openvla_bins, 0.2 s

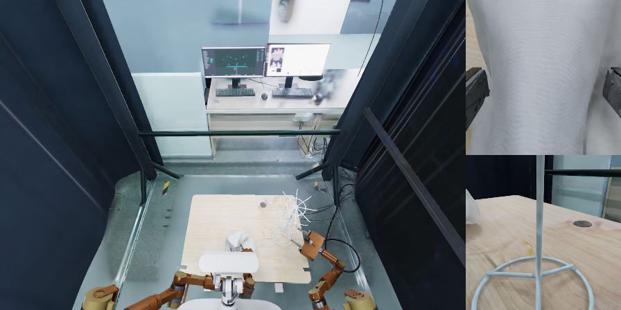R 402 508 1355, -79 -44 43, 62 -58 53, 84. L 21 572 1311, -22 -17 96, 96 -21 18, 57. Camera 1450, -2 -68 -73

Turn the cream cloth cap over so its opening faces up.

122 123 129 128 128 130 254 130 131 128 128 128 128 54
